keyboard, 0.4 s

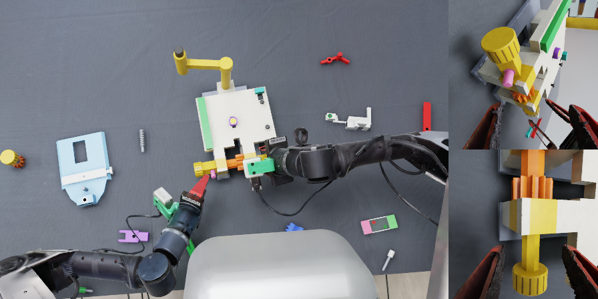R 103 933 227, -36 90 26, -18 -34 92, 44. L -45 907 156, 36 46 81, 14 -89 43, 55. Camera 1035, 0 97 26, 100 0 0

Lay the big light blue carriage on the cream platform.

R> d2 r2 w1
